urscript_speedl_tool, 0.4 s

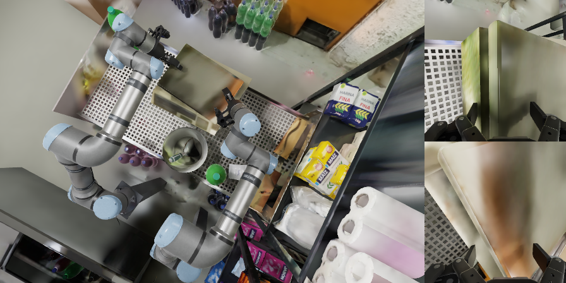R 71 1045 292, -21 81 55, -44 -58 68, 88. L -181 1049 454, 56 80 -22, 66 -59 -47, 82. Camera 1333, -1 100 8, 100 1 0

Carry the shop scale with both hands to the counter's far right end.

speedl(in_tool([-0.022, -0.025, -0.011, 0.00, 0.00, 0.00]), a=5) # right
rq_move(0) # right
speedl(in_tool([0.005, 0.024, 0.024, 0.00, 0.00, 0.00]), a=5) # left
rq_move(17) # left
